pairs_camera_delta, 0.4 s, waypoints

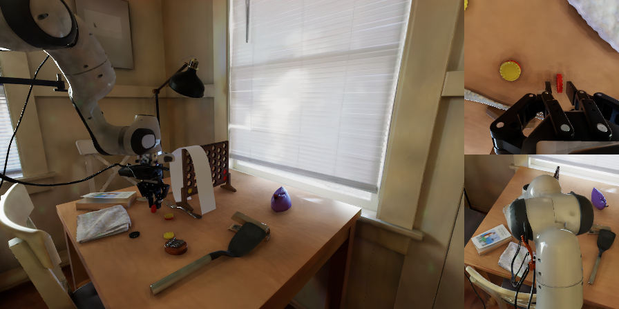R -301 197 893, 1 97 23, -95 -6 31, 30. Camera 429, 0 -97 -23

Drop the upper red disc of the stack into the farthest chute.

position x=-1 y=-2 z=+1 rotation rx=-0.3 ry=-0.7 rz=+1.0 grip=+1
